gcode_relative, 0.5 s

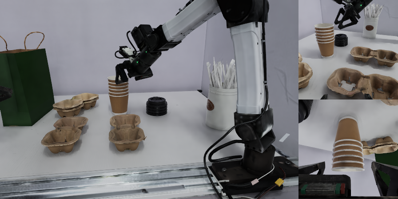R 412 -108 161, 63 44 -64, -58 82 0, 91. L 248 252 168, 32 -95 -4, -95 -32 1, 36. Camera -395 -84 339, 94 -13 -31, -13 -99 0

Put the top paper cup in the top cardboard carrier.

T1 G91 G1 X1.5 Y1.2 Z-0.3 A0.0 B0.0 C0.0 S92.4
T2 G91 G1 X0.0 Y0.0 Z0.0 A0.0 B0.0 C0.0 S36.0
